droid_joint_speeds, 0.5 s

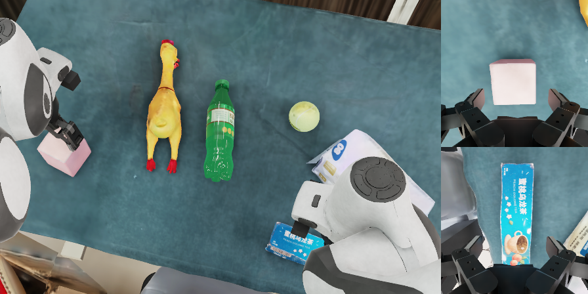R joints 44 -16 -31 -171 -21 155 -89, 298 -148 100, 0 -1 -100, 98 -22 0, 85. L joints 20 6 2 -145 0 151 -5, 429 416 104, 0 0 -100, -33 -94 0, 85. Camera 14 6 1037, 43 8 -90, 17 -98 0

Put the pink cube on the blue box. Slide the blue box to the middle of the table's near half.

[0.28, 0.45, -0.15, 0.03, 0.47, 0.41, -0.27, 0.00, 0.01, 0.29, -0.01, 0.06, -0.02, 0.23, -0.04, 0.00]
